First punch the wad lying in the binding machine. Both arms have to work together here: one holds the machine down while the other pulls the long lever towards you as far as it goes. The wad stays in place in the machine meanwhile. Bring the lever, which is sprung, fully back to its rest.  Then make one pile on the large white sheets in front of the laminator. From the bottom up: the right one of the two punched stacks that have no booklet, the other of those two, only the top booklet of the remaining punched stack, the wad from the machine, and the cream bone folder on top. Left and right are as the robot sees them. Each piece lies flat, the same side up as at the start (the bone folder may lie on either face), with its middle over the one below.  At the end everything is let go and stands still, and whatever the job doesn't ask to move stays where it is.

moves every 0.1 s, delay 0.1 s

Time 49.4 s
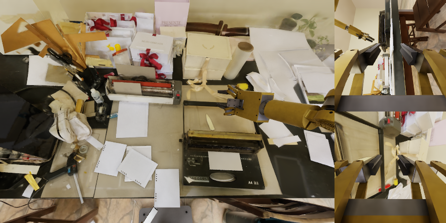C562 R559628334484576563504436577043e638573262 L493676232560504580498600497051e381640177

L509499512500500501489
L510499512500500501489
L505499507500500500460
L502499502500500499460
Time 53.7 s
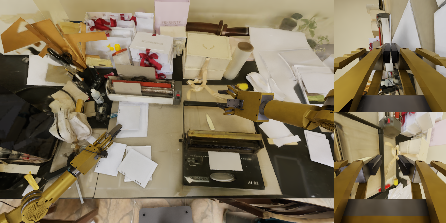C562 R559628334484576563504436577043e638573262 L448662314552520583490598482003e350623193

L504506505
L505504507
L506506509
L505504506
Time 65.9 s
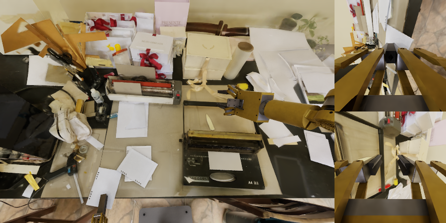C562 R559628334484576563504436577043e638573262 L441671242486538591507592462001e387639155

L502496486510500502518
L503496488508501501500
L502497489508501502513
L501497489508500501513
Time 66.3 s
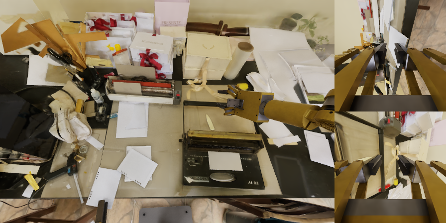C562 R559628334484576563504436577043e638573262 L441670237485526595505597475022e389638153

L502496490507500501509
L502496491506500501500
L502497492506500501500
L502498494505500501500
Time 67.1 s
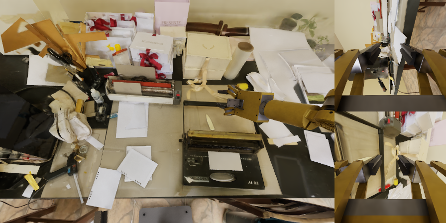C562 R559628334484576563504436577043e638573262 L442667230484510598502599490051e395638151

L501498496
L501499496502501501500
L501499496
L501499496502500500500
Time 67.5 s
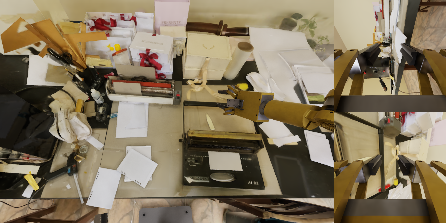C562 R559628334484576563504436577043e638573262 L442667229484507599501600493051e396638150

L501498497
L501499497502500501500
L500499497
L501499497
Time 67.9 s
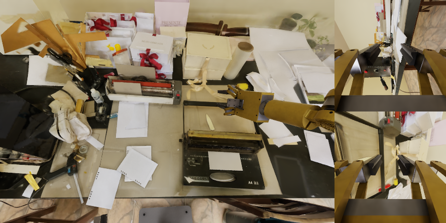C562 R559628334484576563504436577043e638573262 L443666227484504599501600496051e397638149

L501499498501500500500
L501499498
L501496499
L500494500
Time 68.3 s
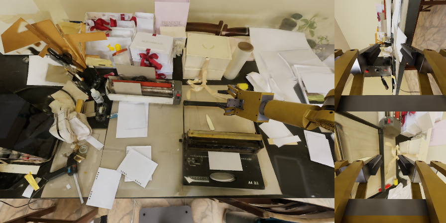C562 R559628334484576563504436577043e638573262 L443666227484503599500600497051e398638149

L500496500
hold
hold
hold
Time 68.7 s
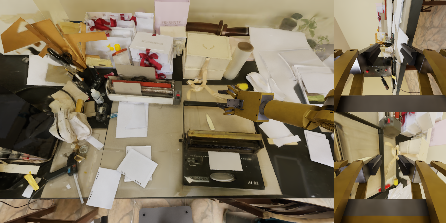C562 R559628334484576563504436577043e638573262 L443665226484503599501600497051e398638149

L499506500
L499512500
L499514500
L499514500
L499508500
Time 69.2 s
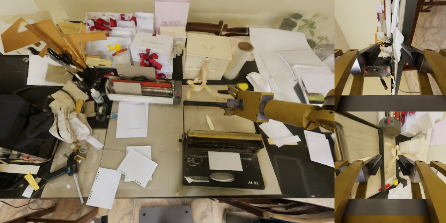C562 R559628334484576563504436577043e638573262 L443669226485503599501600497051e399638149

L499507501499500500500
L499512501
L499508500
L500505504
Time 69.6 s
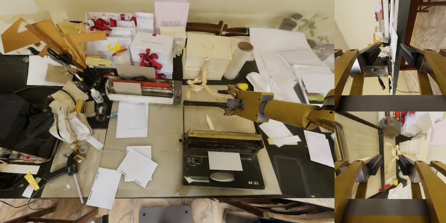C562 R559628334484576563504436577043e638573262 L442673226485504599501600496051e400638149

L499507508
L499505512
L498502515
L499501511
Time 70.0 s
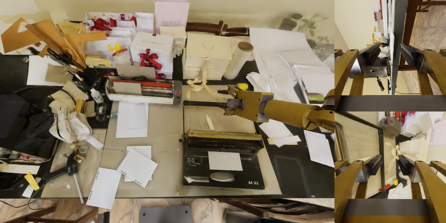C562 R559628334484576563504436577043e638573262 L442675229485504599501600496051e400638150

L498500511
L498500513
L498500510
L499499510500500499489
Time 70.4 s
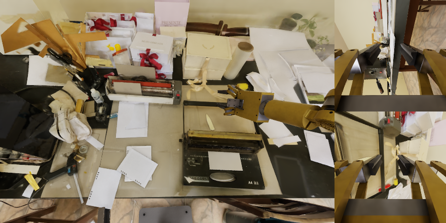C562 R559628334484576563504436577043e638573262 L442675234485504599502600496051e399639153

L499499513500500499489
L498500511501500500492
L499500505501500500460
L500500501500500500460
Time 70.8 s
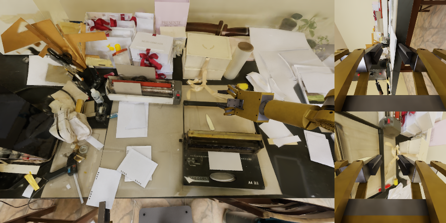C562 R559628334484576563504436577043e638573262 L441675238485504599503600496034e398639155

L500500501500500500473
L500500501500500500493
hold
hold
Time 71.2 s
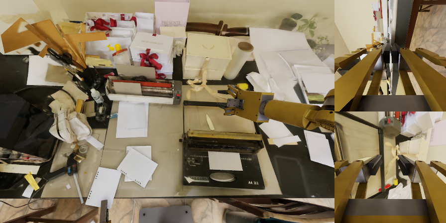C562 R559628334484576563504436577043e638573262 L441675238485504599502600496003e398639155

hold
L500500494
L499500488
L499500488
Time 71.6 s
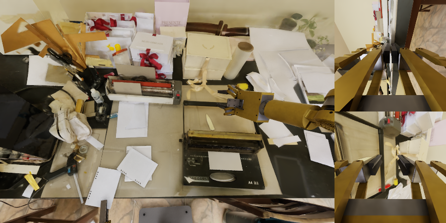C562 R559628334484576563504436577043e638573262 L440675237484504599502600496003e398639155

L500496493
L501490498
L500481500495500499498
L499475500490500499498
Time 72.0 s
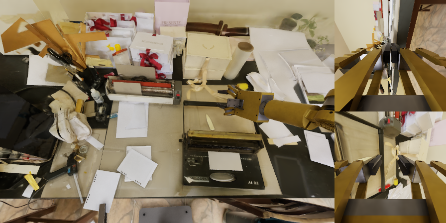C562 R559628334484576563504436577043e638573262 L441672235484505599502600495003e396639153

L490470500488500498498
L483467500488500497498
L480466499493500497498
L480466499
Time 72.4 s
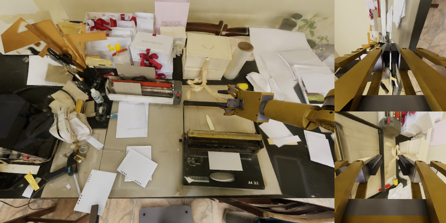C562 R559628334484576563504436577043e638573262 L437659235485521597504598480003e386638152

L481466500
L481466500
L481466500
L481466500
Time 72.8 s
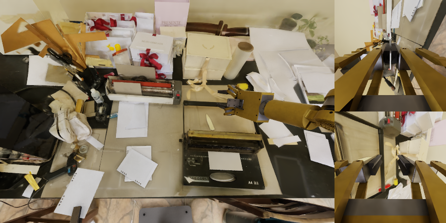C562 R559628334484576563504436577043e638573262 L430644235485521597504598479003e379636151

L489481500
L497496499
hold
hold
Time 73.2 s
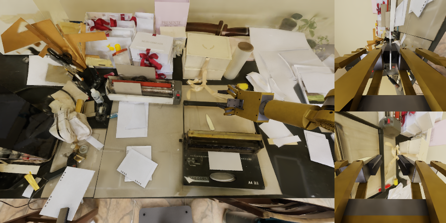C562 R559628334484576563504436577043e638573262 L426636235485521597505598479003e376635150

hold
L503501502e502501501
L511504507502501501498e507504506
L523507515504502502498e514507512
L534510524505503502498e522510519
L541514533505503502498e528512525
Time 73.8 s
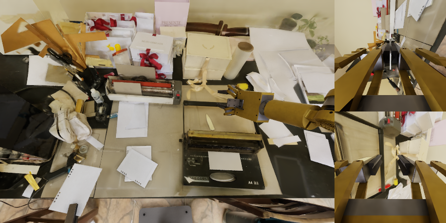C562 R559628334484576563504436577043e638573262 L432640238487518597502598482003e379637153

L545516543505502503498e534512530
L546518551505501503498e538510535
L545519559504500503498e541507539
L542519565503499503498e543503542
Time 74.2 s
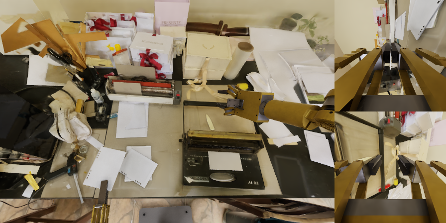C562 R559628334484576563504436577043e638573262 L449649257490513599497599487003e392641166

L537517570501498501498e544499543
L531515572500496500498e544494542
L524513571499495499498e544490541
L519510567497494498498e542486538
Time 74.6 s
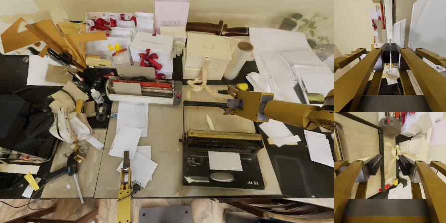C562 R559628334484576563504436577043e638573262 L462659286486513598496599486003e409640183

L514506560497494497498e539484535
L511503552497494496498e534482530
L507502544497495496498e529483525
L506500534497495496498e524484520
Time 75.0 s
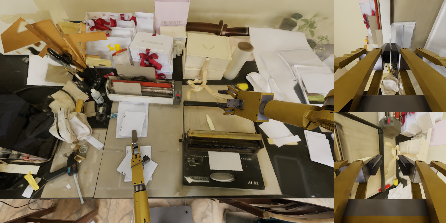C562 R559628334484576563504436577043e638573262 L466664309478519596501598481003e423634197

L503500524498496497498e518487514
L504497514e510493508
L501498505e503497503
hold
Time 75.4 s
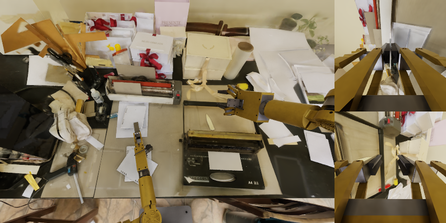C562 R559628334484576563504436577043e638573262 L466664318475522594506598479003e429630202

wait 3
L499503505499500499498
L499507510
L498505513
L497503513
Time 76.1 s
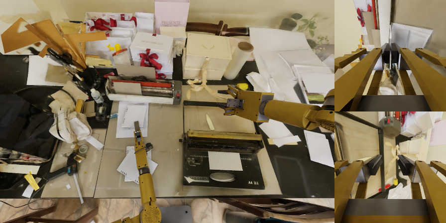C562 R559628334484576563504436577043e638573262 L466666320475523594507597478003e430629204

L498500508500500500514
L499499503500500500514e500497506
L500500500500500500512e500497505
hold
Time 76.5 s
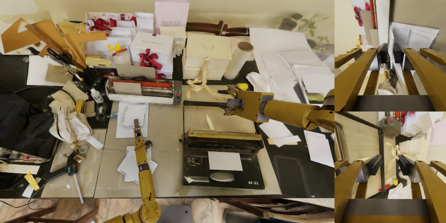C562 R559628334484576563504436577043e638573262 L466667323475524594507597477014e430628205

hold
hold
hold
L500502501494500499505
L499503503487500497505
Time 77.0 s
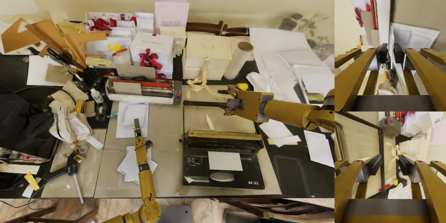C562 R559628334484576563504436577043e638573262 L466667323476526593507597475016e430628206

L499501504485499495508
L499500504486499495506
L501500504486500495508e496490522
L500501504486500495505e496487526
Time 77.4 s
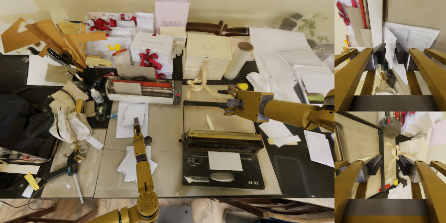C562 R559628334484576563504436577043e638573262 L466669323477547585513588455024e427627210

L500495501493500498500
L502495494
L504500489
L504501488
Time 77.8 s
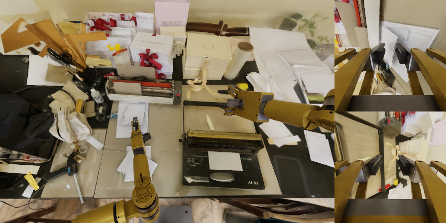C562 R559628334484576563504436577043e638573262 L465668323478555581515584447027e426624216

L503501488e496499504
L503501488e495498506
L504498490
L503499490
